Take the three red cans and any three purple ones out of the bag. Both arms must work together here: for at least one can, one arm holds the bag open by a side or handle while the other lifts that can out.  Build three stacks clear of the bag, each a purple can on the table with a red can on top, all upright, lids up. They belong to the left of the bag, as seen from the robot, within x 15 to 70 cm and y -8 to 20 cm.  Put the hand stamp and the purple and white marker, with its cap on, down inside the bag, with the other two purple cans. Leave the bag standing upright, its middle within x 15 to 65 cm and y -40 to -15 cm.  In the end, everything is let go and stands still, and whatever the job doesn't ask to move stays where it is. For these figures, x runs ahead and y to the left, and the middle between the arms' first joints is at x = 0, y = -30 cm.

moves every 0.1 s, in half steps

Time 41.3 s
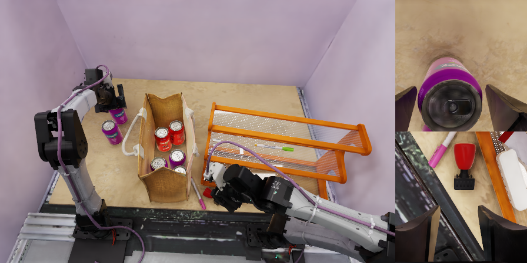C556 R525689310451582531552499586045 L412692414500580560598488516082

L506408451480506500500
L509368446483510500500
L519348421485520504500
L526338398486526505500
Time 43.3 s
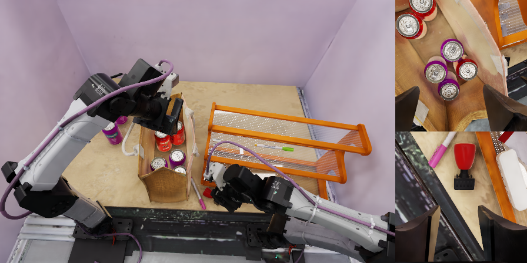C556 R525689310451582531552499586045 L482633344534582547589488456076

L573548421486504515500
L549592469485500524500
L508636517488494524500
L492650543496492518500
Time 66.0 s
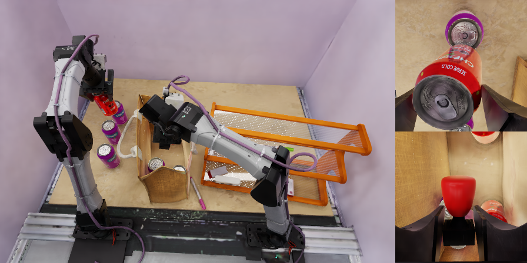C556 R474659352476578558597524507034 L408664402493593537600504508070

R504502505 L521456542526506495490
L515462536523504498490
L511470529519504498490
L510476520514502499490
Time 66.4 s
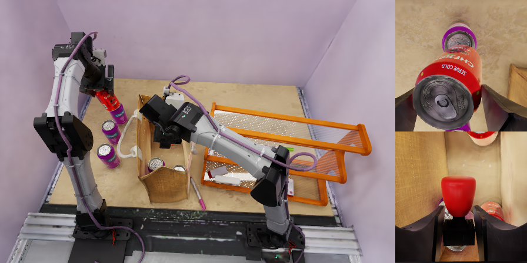C556 R475659353477578558597524506034 L410661406495590544600502507070

L506482511510502500490
L502486503
L499490498
L498490494
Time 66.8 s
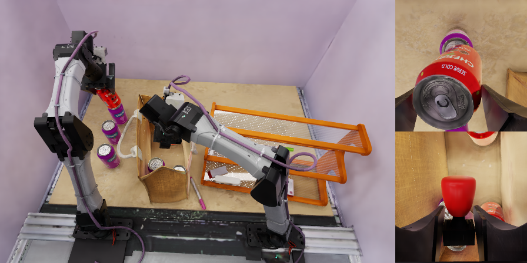C556 R475660353477578558597524506034 L411660408496589546600501506070

L498492494
L498492494
L498492494
L498492494
L498494494
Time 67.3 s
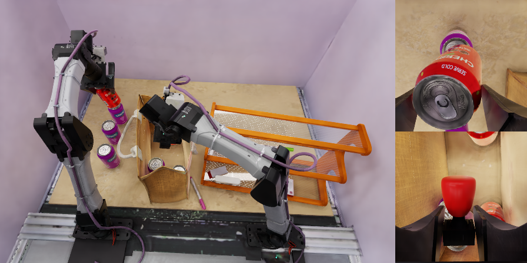C556 R475660353477578558597524506034 L411659408496588547600501506070

L498500494
L498504497
L498508497
L497510500
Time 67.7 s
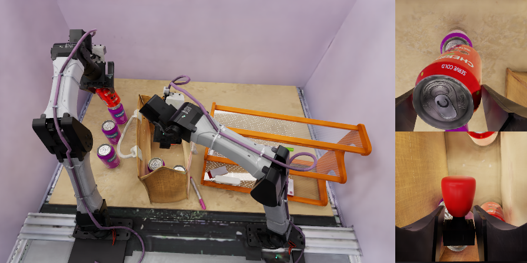C556 R475660353477578558597524506034 L411658407496588548600501506070

L499510498
L499508498
L497508500
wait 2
R499528486487488492490 L494508509496490518490
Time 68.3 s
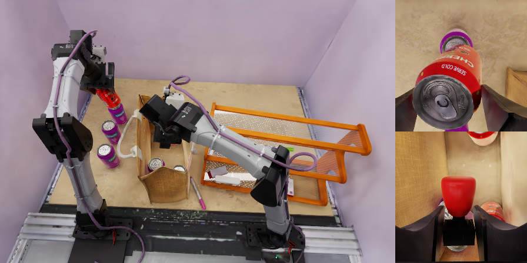C556 R475660353477578558597524506034 L411659407495588547600502506070

R500556473477478482490 L490512517492480536490
R509590478471478474490 L499520528494480539490
R519612488468480467490 L509536538495484534490
R528616504471486464490 L506558518490488520490
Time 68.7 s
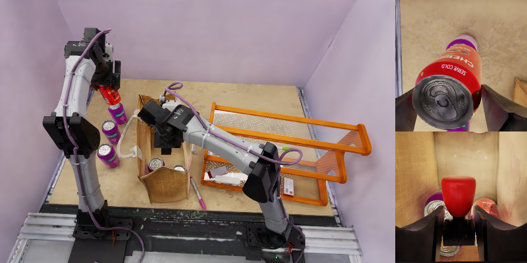C556 R475673352483586549599514509034 L413659410481586547598517510070

R534618512474490465490 L494562509490492513490
R529608516479490471490 L489548506493492508490
R522594516483490480490 L488530507496494505490
R500500500500500500490 L500500500500500500490
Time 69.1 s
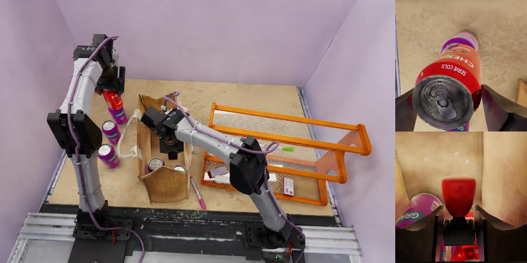C556 R480690356497592540600500509034 L414665410478588543598519510070

R500500500500500500490
R496482498
R496482498
R496482498
R495504506502496503490 L494500502
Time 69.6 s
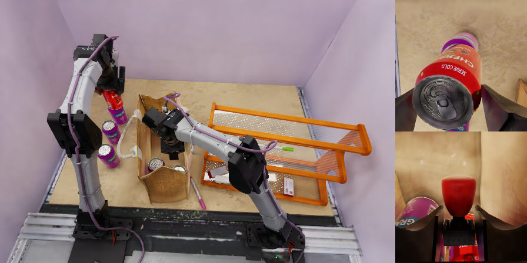C556 R480692357497592540600500508034 L414665410478588543598519510070

R492528513501494504490 L488500504
R498552517498492501490 L485500506
R505566516494490499490 L483500508
R509570516492492496490 L483504508
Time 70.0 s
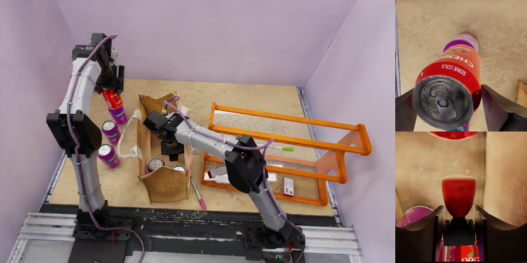C556 R480699358496592540600500510034 L413663411479587544598519511070

R517570512491494494490 L488510507
R514548505491494494490 L492520503
R513526500492494496490 L494522502
R512508499493496498490 L494522502
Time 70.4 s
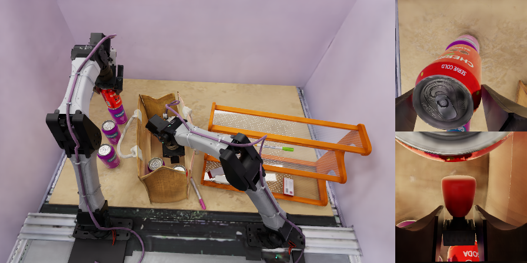C556 R480706360497592538599499511034 L413664411478587544598519511070

R513504498495498496490 L494520502
R513504498495498496490 L494512505
R514504499495498496490 L494512505
R513504498495498496490 L494512505
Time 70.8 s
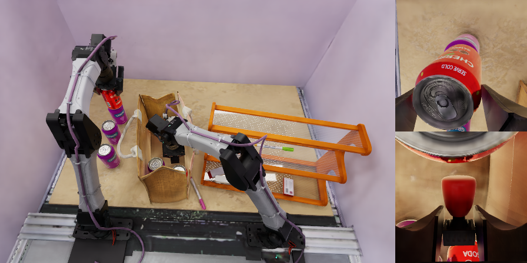C556 R480706359496593538599499512034 L413665411478587543598519511070

R513504498 L492512503
R513504498 L493510500
R512502499 L494510499
R512502499 L496510498
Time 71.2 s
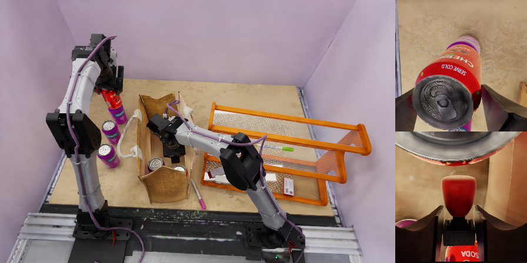C556 R480706360496593537599499513034 L412665412479587544598519510070

R510502497 L496510498
R509502498 L498510497
R508502497 L498510497
R506502498 L498510497
R504500499 L498510497
L498508497
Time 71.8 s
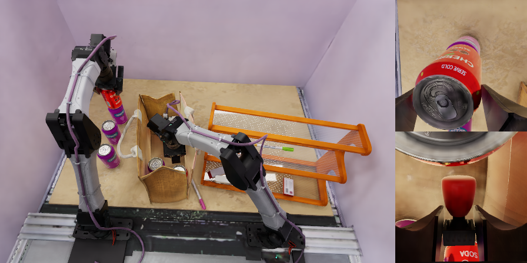C556 R481706360496593537599499513034 L412665412479587544598519510070

L498508497
L498508497
L498508497
L498508497
R500512500 L498508497497500500514
R498522501 L498508497497500500513
R498522501501502502514 L499482498503500500512
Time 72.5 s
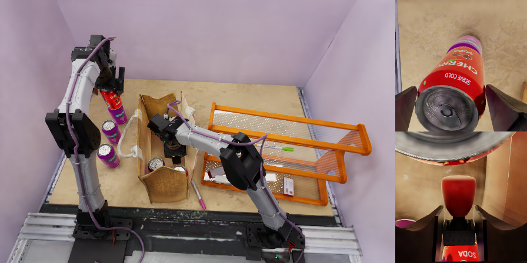C556 R482707359497593536599498513034 L411666411478588543598519511082

R498518501500500500509 L506448501511500502500
R502480489499502498508 L510414503523500500500
R509444476496502495500 L511390502532500499500
R499404471499502498500 L512374486536498495500
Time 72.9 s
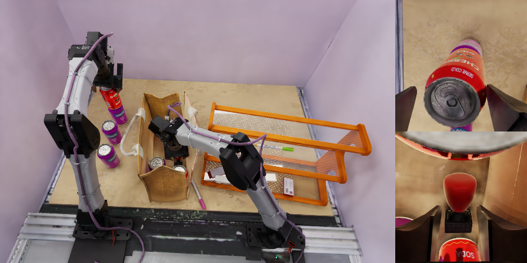C556 R484707357500594533599495512042 L411661412478585548598518512082

R485366469504502505500 L514350475545496494500
R460328470516500521500 L536350458546492488494
R446304471526500535500 L557372443541488485494
R434280462535498551500 L584408442534488482493
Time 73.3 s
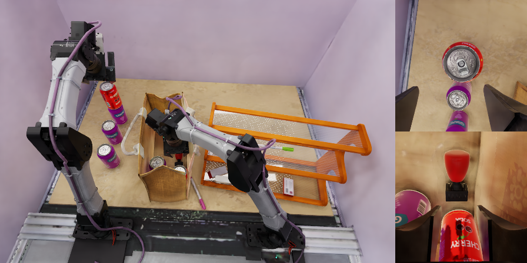C556 R484692354500594534600497509041 L413642405478576561597513518077

R421260461541498562500 L602438446527490483500
R417256459546496568500 L619458452525490484500
R416260458544496569500 L618466455524488485500
R419266458544494569500 L618470455525486487500
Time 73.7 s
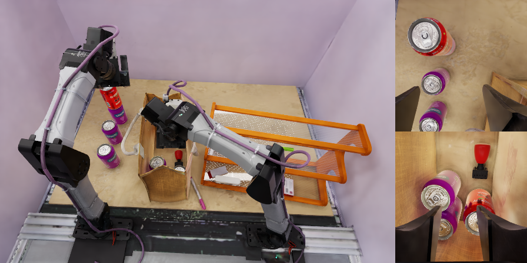C556 R477663348480585548598518510041 L430639397481573566598507519075

R419264461544492572500 L617466456525486487500
R481304462537488557500 L615466454525486487500
R543340461531486545500 L613466454526484485500
R611388458522486526500 L610466453528484484500
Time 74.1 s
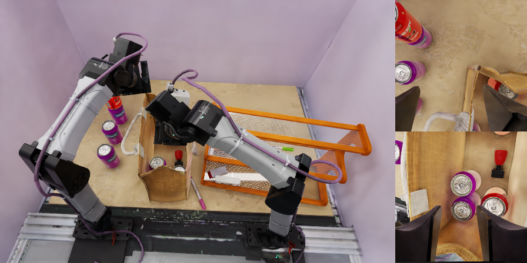C556 R480644342466575557594532515041 L449638389483568571598503520075

R639418456517486512500 L611464455530484483500
R631452442515486504496 L617488460530486480500
R615482420511484494500 L625512467529488479500
R577522393507480490488 L598562482523492480500
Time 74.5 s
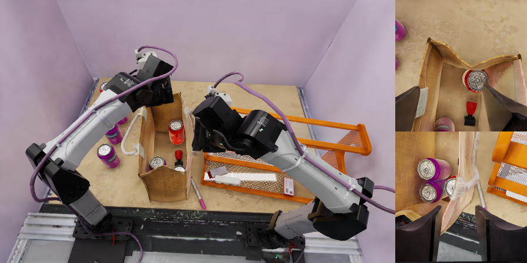C556 R506640334468574559595529515037 L468642382486562577598497520075

R548540380510478490491 L573588498520492483500
R508574397511478494491 L547608510516492485500
R483598423512480499500 L541602515518492484500
R463622460511488504500 L544590515518494484500
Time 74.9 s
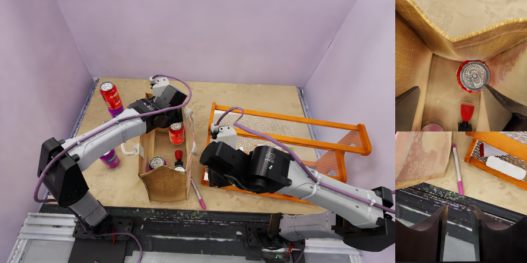C556 R516658316474580555596514526027 L472666381484563576598498522075

R440628483510488510500 L547582510516496485500
R431626491511490514500 L542566506513498490500
R425620493512488519500 L534562502506498495500
R425608493510488517500 L527538503505498496500
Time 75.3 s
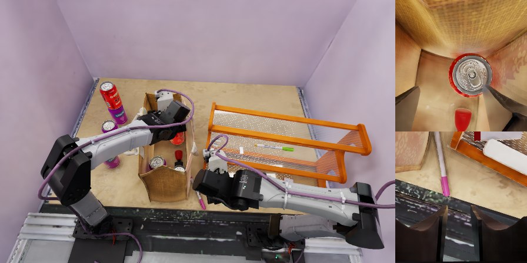C556 R517685313481583553596503529027 L475678381485562577598496522075

R431598494509490516500 L521516502505496496500
R436568495509490516500 L520500503506498495500
R444548495508492514500 L518496501506498495500
R445516496509492518500 L518496501505498496500
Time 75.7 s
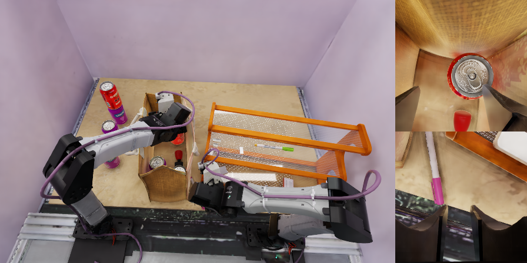C556 R517700312485584552595498530027 L475680381485561577597496522074

R447496499508492521500 L517496500
R450484500508494521500 L517498500
R452480499507494520500 L516498501
R454480499507494520500 L513496500
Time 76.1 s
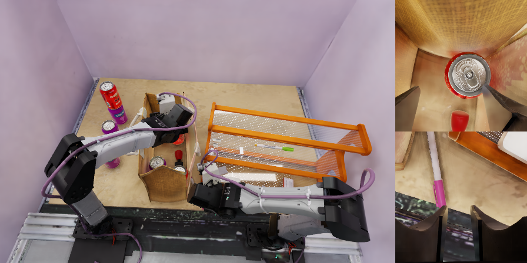C556 R516702312484583553595499531027 L476680381484560578597496523074

R454480499507492520500 L510494503
R457480499506494518500 L507492502
R468484501505496514500 L507492502
R478486501504498509500 L505492504
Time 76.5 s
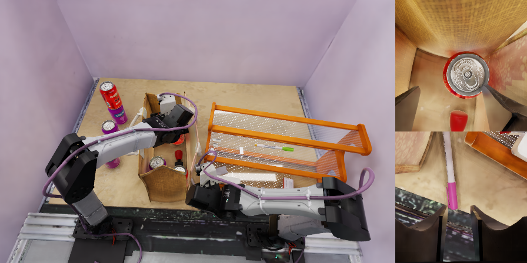C556 R511701311478581554594504533027 L477680381484560578597495524074

R487488502502498506500 L504494502
R492490503 L503494500
R496492501
R498496501
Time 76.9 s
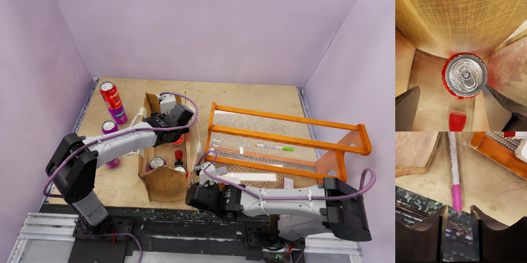C556 R510700312476580555594506533027 L477680381484560578597495524074

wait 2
L519498496500510497500
L538498491502520496500
L537498493502520496500
L531498492502518496500
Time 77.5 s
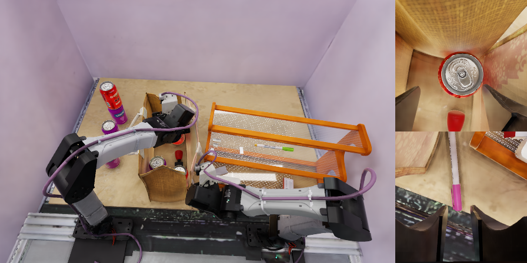C556 R510700312476580555594506533027 L479679381486560579598495521074

L524500492502514496500
L520502493501510494500
L520502493501510494500
L520502493501510494500
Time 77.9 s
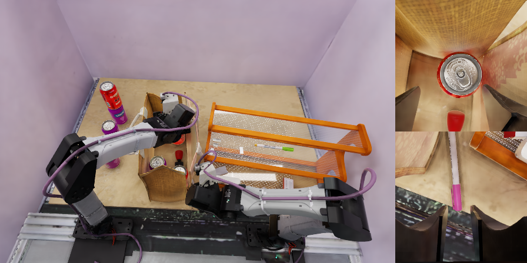C556 R510700312476580555594505533027 L480679381488559579598495518074

L517502492501508494500
L511502492499506496500
L505502494
L501502494
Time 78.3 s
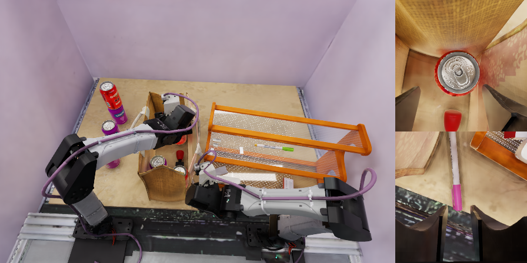C556 R510699312476580555594505534027 L482679381492559580598492516073

L499500496
L498500497
L498500497
L498500497
L496500498
L496500498
L496500498
L496500498
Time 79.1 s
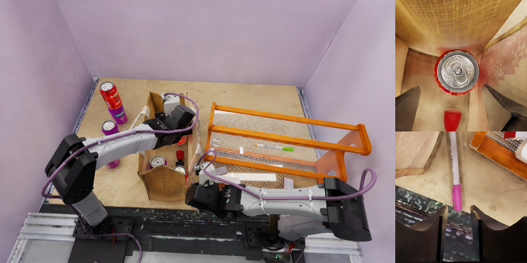C556 R510699311476580554594506534027 L482679380493560580599492515073

L496502498
L496502498
L496502498
L496502501
L496502501
L496502501
L496502501
R484500515512510509500 L511514514503508500500
R468500531523520518500 L525526527505516496500
R466518535522518516500 L520550540505514496500
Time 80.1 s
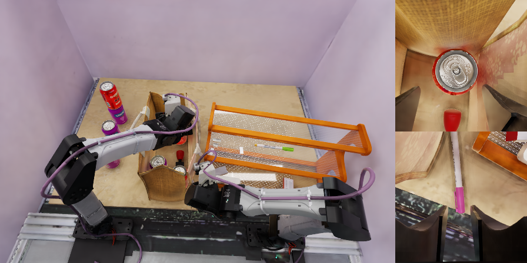C556 R508699313475578557595507531027 L483680381495559581599492512073

R471534531517514512500 L513572550503510498500
R480548527512508509500 L505584551500504500500
R492558523508504504500 L502590546498500501500
R503564520506502498500 L499576533
